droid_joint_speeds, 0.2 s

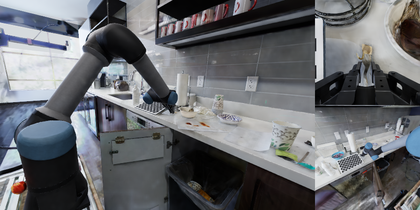R joints -169 -53 93 -165 -95 8, 740 260 28, 57 2 -82, 3 -100 0, 16. Camera 18 -424 294, 63 75 -22, 77 -64 3

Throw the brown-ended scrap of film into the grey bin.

[0.00, -0.01, 0.01, 0.01, 0.00, 0.00, 1.00]
